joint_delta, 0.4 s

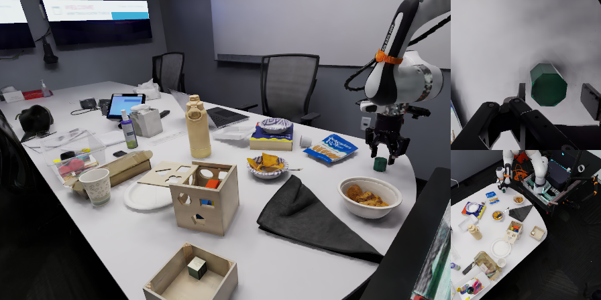R joints -55 33 3 -140 -10 172 -112, 290 -350 45, -2 0 -100, -93 37 2, 62. Camera 68 550 483, 68 -60 -42, -68 -73 -8

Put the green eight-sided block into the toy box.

R510517494513517512505501
